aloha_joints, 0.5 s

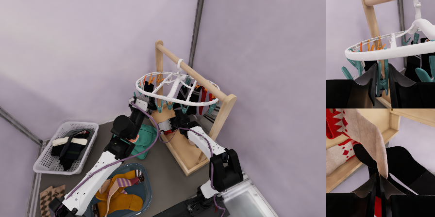R joints 0 86 66 -21 -2 -92, 442 -340 191, 75 3 -66, 66 3 75, 4. L joints -52 115 117 17 -9 16, 410 -155 468, 70 -64 32, -61 -77 -20, 17. Camera -59 -41 916, 63 -26 -73, -38 -92 0
[-0.916, 2.006, 2.050, 0.296, -0.158, 0.274, 0.20, 0.000, 1.493, 1.156, -0.362, -0.027, -1.613, 0.05]

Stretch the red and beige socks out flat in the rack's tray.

[-0.916, 2.006, 2.050, 0.296, -0.158, 0.274, 0.14, 0.022, 1.569, 1.415, -0.445, 0.001, -1.563, 0.00]
